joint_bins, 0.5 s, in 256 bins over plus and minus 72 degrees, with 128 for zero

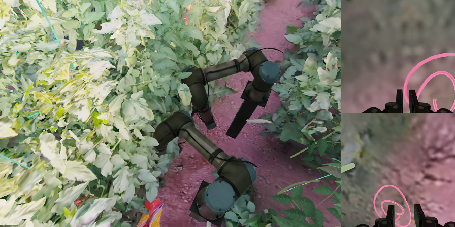R joints -44 -186 -104 39 94 -250, 408 -125 155, 17 25 -95, -88 -40 -26, 28. L joints -112 -192 -75 -4 90 -20, 436 62 33, -1 0 -100, -3 -100 0, 11. Camera 113 588 1715, 24 -44 -86, -88 -48 0

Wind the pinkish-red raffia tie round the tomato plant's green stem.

128 128 128 128 128 128 82 128 126 132 126 129 127 33
